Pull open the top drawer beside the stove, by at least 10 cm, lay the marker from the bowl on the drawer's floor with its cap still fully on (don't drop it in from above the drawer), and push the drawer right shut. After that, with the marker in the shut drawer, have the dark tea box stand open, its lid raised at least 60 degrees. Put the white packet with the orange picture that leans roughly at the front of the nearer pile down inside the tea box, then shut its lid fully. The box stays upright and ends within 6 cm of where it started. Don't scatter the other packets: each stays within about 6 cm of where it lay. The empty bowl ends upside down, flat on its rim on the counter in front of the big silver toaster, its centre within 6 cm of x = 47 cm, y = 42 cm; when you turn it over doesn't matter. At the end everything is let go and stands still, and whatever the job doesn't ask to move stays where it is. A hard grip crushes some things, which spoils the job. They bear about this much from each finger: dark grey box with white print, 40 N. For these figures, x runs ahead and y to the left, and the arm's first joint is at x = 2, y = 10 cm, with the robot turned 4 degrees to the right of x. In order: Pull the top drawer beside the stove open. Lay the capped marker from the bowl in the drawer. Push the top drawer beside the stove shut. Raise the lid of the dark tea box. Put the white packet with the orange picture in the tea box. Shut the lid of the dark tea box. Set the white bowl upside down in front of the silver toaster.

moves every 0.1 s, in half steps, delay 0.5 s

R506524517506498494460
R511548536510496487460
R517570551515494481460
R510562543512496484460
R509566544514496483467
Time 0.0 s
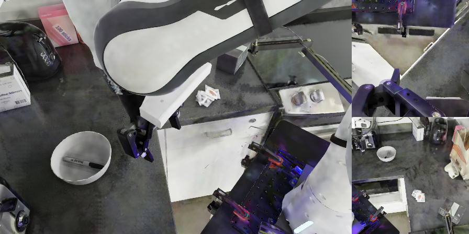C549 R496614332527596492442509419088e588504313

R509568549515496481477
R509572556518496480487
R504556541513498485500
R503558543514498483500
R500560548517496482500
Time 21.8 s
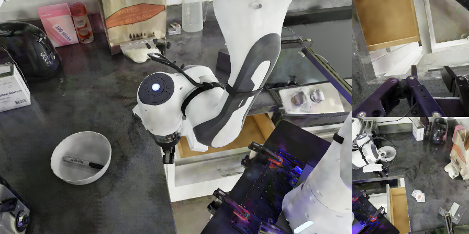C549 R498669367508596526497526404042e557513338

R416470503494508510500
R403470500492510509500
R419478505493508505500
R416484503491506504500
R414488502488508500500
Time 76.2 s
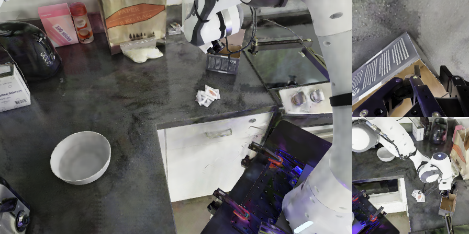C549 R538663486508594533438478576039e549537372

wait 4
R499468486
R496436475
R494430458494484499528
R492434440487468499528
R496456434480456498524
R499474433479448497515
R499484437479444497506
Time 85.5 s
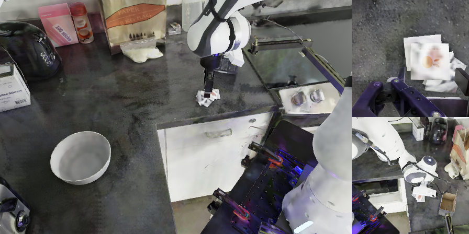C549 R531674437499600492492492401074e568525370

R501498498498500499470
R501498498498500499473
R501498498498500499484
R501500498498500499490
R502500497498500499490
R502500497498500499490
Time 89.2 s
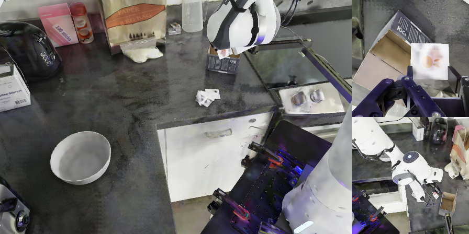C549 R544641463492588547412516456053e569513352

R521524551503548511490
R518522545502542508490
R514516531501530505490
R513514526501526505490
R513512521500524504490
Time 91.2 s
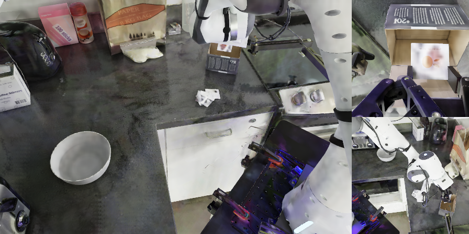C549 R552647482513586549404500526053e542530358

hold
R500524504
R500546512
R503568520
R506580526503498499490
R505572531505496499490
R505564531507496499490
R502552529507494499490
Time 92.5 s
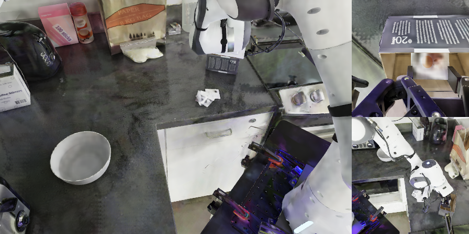C549 R553662484514588546404500529053e541538366

R499500506504496500490
R500500504504496500490
R501500503503496499514
R500500500503496499508
R500500500503498499508
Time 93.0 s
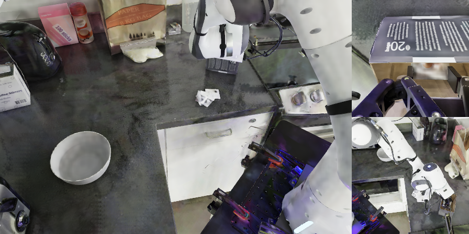C549 R553666486514587547404500529053e542542370

hold
R500500496
R500500496
R502500497
R502500497
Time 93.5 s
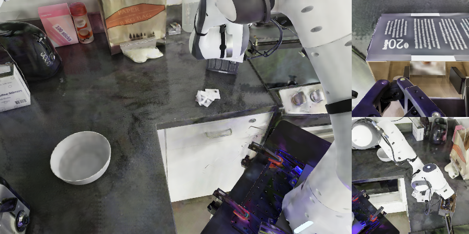C549 R553666487514586549404500527061e542542371

R502500497
R502500497
R495464481
R488426465
R463396472498500499500
R437378480496502500500
R439370481488502493460
R456364484484502484460
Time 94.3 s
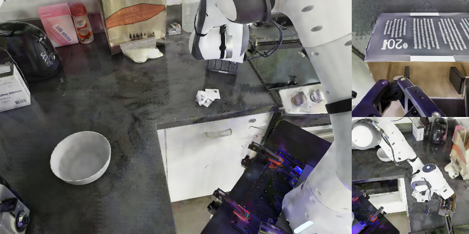C549 R553666487513586550404500527061e542542370

R478360485483504477460
R493356489484504472460
R499394493487504479462
R502434497491506488472
R505468496494506494482
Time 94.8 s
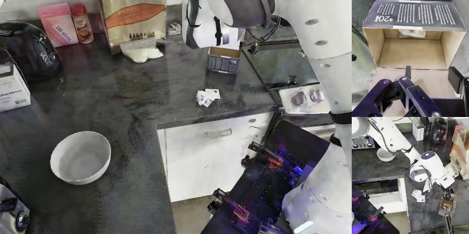C549 R547651486515585551403502525058e537536360

R508482498496506495492
R505484499498506496500
R504484500498506496500
R500484500
R497486501
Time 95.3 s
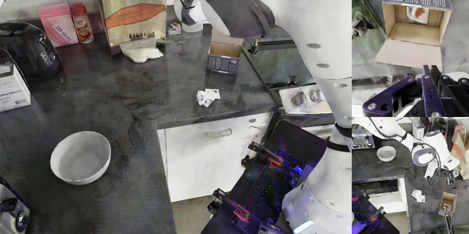C549 R543631484525586545404516522008e533532348

R496490500
R497496498
hold
hold
hold
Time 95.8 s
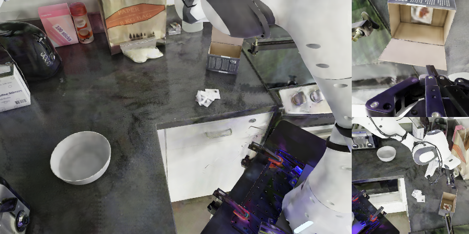C549 R544629484528586543405519524000e534532348

hold
R510502527505504499500
R521502556511510497500
R530502584515514495500
R528506580513512494500
R522538575510508494500
R513568565507506495500
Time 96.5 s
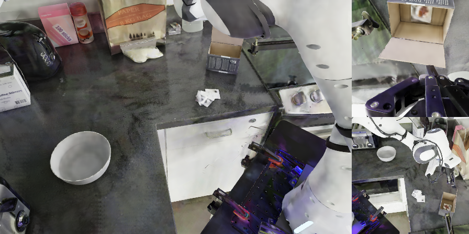C549 R544628484528586542405519525000e533532348

R507578557505504496500
R495570518504502498500
R484558479502500501500
R478540469
R474542448486498508500
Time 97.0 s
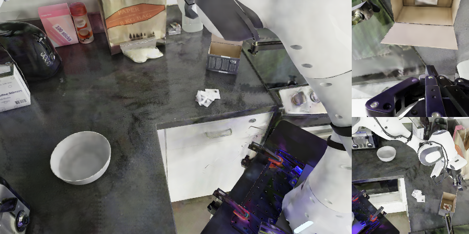C549 R549628493533583545407519532000e532536353

R477550436472498512500
R481564432463498516500
R483566437462498518500
R486560453464496519500
R487554470472496516500
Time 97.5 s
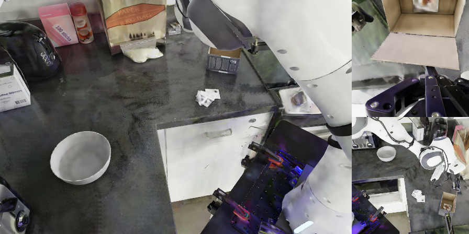C549 R548638493536583543408522534000e530542356

R487548483480496514500
R487544490484496512500
R486542492488496509500
R488532498491496508500
R488530500493496508500
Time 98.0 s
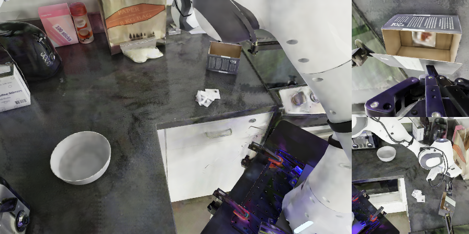C549 R546647482532591526408524531000e532540357

R492530502496496507500
R495534501497496505500
R496538502497496505500
R498538503497496505500
R499534506
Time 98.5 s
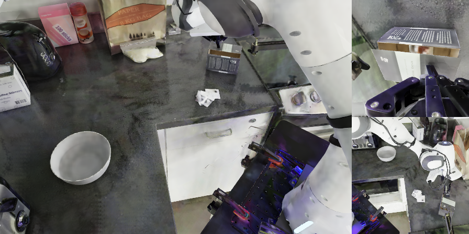C549 R545652479529594519407523529000e534540360

R500528509
R500524509
R499524511
R499524511
R500520512
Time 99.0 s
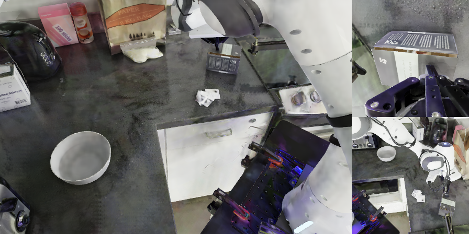C549 R544654478528594518407523529000e535540361

R501516510
R501516507
R500516504
R500516504
R500516504
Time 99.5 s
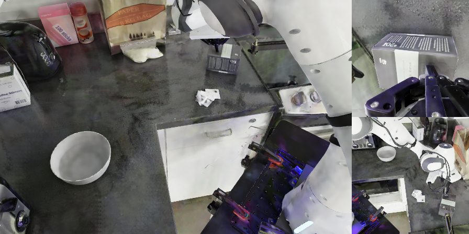C549 R544656478527595517406522528000e535541362

R487482483503492499540
R472450464501484498540
R457452439501476498537
R450460414499470497527
R449476400498468499518
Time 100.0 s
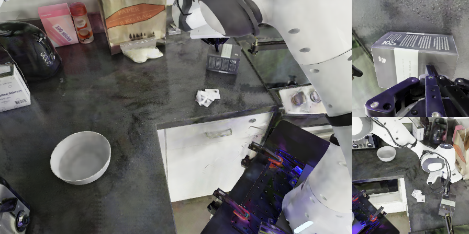C549 R544656479526595517406521527000e535541362

R467486412498474499509
R472490412498474499500
R473490413499472497500
R467490408501468498500
R473488418500474500500
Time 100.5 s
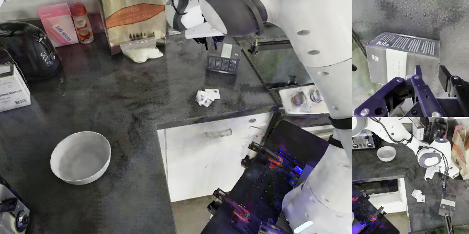C549 R536651474525595520404522516035e534537356

R471490414500472500500
R469488413497470501500
R463488408497468501500
R471490421497474501500
R470490419499472502500
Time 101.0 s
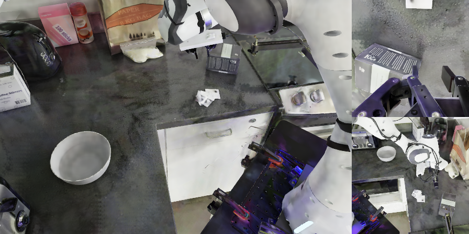C549 R527652461523594524403524500040e535530347

R469490418500470500500
R464492410498468499500
R471492421497474501500
R468492419497472501500
R468492419499470502500
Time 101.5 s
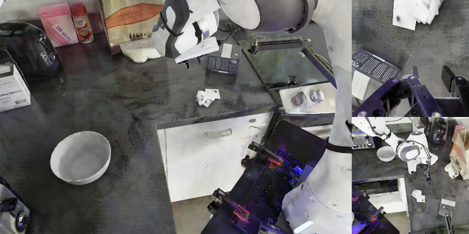C549 R518652449520595526404525484040e537526340

R463492412499468502500
R473492422497472501500
R470494419497472501500
R468494419497470501500
R462494414496468502500
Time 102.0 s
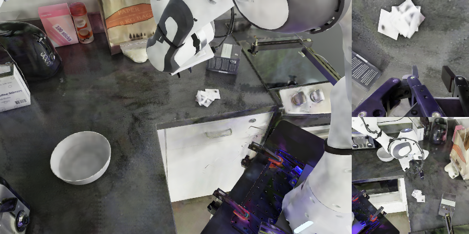C549 R509652436517594528409526467040e539522333

R471494426496474502500
R470494423496472502500
R467494421496470502500
R460496413496466502500
R470496423496472502500
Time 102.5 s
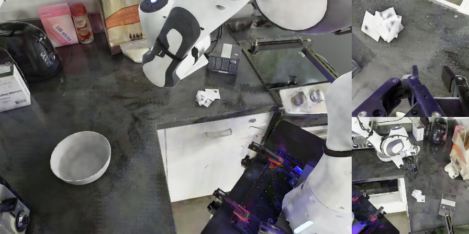C549 R499652424513594530417527451040e542519328

R468498419496472502500
R464498417496470502500
R457500409495466501500
R466500423495472501500
R466498423496472500500
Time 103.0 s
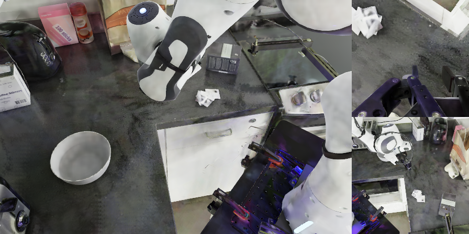C549 R490651411508595531427527437040e544517324

R465498420497470501500
R457498413497468501500
R466498426496472502500
R465498425496472500500
R465496425496470500500
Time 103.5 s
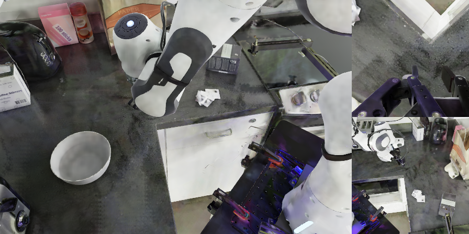C549 R481652399504595531439527426040e546515321

R457494418496466500500
R463494431497472501500
R461494432497472501500
R457494430498470499500
R451494424498466499500
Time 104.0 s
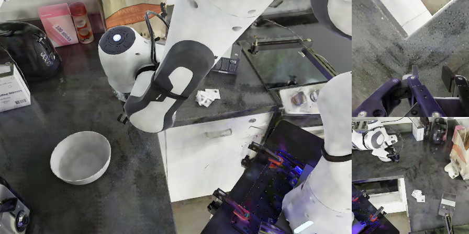C549 R474652387500595530451526417040e546515319

R460494436500472500500
R460496436500472500500
R459498435499472497500
R452498427499468497500
R462500442499474497500
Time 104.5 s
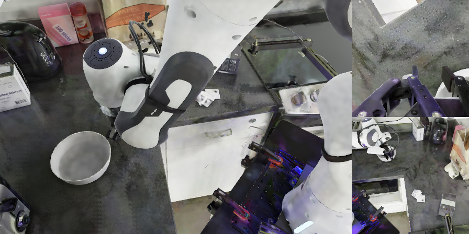C549 R465653374495596528467525409040e546515317

R462504442500474496500
R460506441500472496500
R454508435500470496500
R463508444500476496500
R466508451499480495500
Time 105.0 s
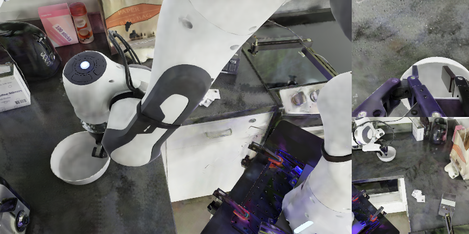C549 R454652359489596525486524404040e546516315

R473508459499482493500
R477508464499484493500
R481508469499486493500
R486508471499488495500
R490508478500490496500
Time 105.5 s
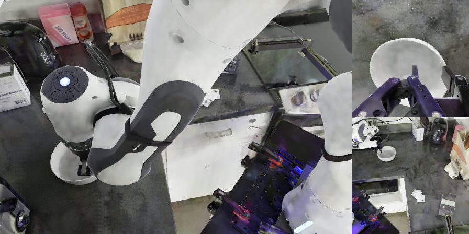C549 R446652347485596523503523403040e543517313

R495506481500492496500
R496506484501492494500
R496506484501492494500
R496506484499494493500
R499506486499496495500
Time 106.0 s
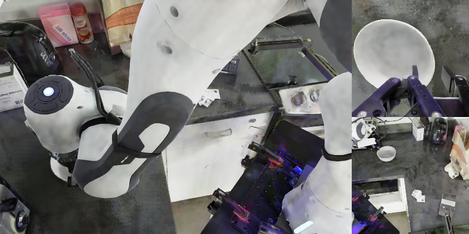C549 R440652340484596521512523403040e541519312

R502506492
R507508495
R508508498
R508506498
R509506496
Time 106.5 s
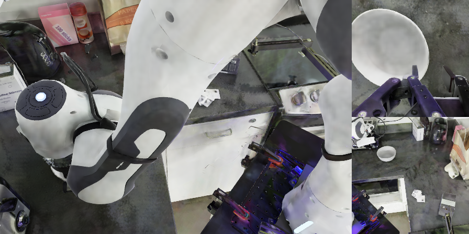C549 R438652337483596520517523404040e540519312

R506506497
R505504499
hold
hold
hold
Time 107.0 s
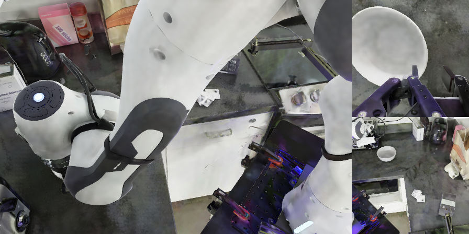C549 R437652337483597520518523404040e540520312

hold
R499524506503500495500
R497542510503500490500
R495556513504500489500
R492558514504500489500
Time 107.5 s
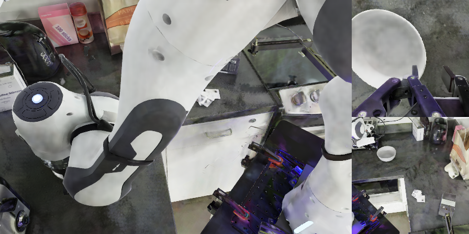C549 R438653336485597519518522404040e539520311

R490550513503500490500
R490540510502500492500
R491526508501500494500
R492518507
R494516506
R494516506
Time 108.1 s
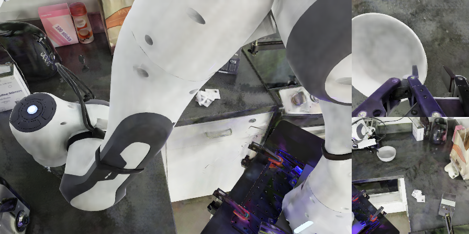C549 R439660338491597521519523405040e535524311

R497518505
R497520505
R495516504
R494510503
R494506503
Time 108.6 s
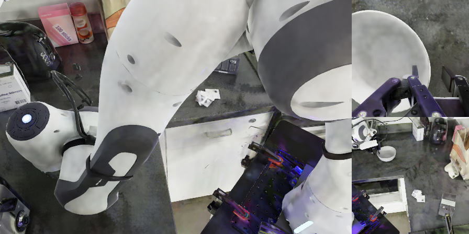C549 R438665339494597522520523405040e531528310

R495502501499498502460
R495500501499498502460
R495500501501500503463
R495500501501500503474
R497502501502500501483
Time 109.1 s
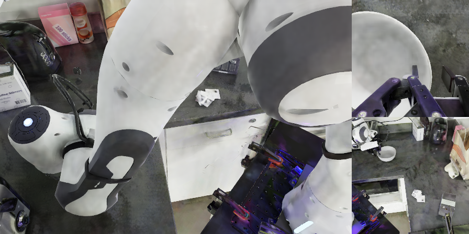C549 R438668340496597522520522405040e529529310

R497502501502500501493
hold
hold
hold
hold
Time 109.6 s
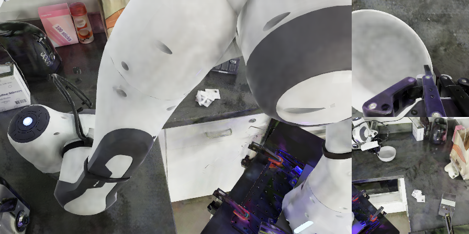C549 R438668340496598522521522405005e529530311

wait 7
R520468505483500497497
R540436507467500493497
R556412502451500488497
R572390495443498486497
R576384476439496486497
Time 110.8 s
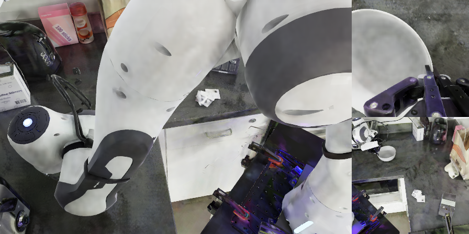C549 R437668340495597522521523405003e529529311

R575388457438494488497
R573400440437494489497
R568410433437494489497
R564416433439494490497
R558416434438494492497
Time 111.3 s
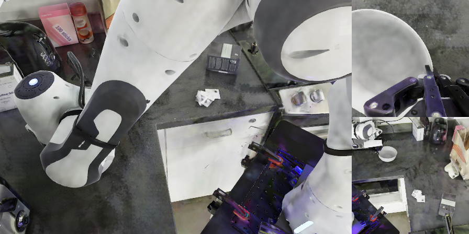C549 R441661343500600504519504402003e533525320

R548416435438494492497
R541414436437494494497
R529418436437496494497
R522422437436496496497
R512430438437496497497
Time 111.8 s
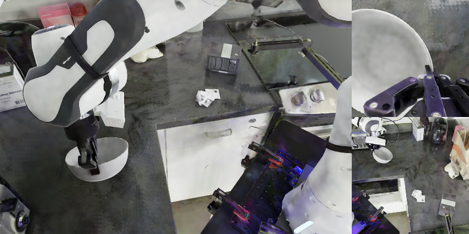C549 R452648336509595469517468407003e542519328

R502438439437496497497
R493446439436496496497
R488448440436496496497
R480452442436498496497
R473454443435498497497
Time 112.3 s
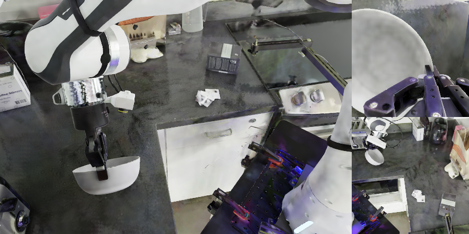C549 R460639327515579441513439422003e544518332

R467456444433498496497
R462458446433498496497
R458462448433500496497
R455462449434500499497
R454460451434500499497
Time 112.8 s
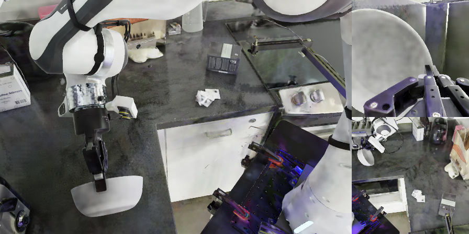C549 R462633316520551416506414449003e536526339

R452458454432502498497
R451458456432502498497
R451460461432502498497
R458478476447502500497
R466496492461502501497
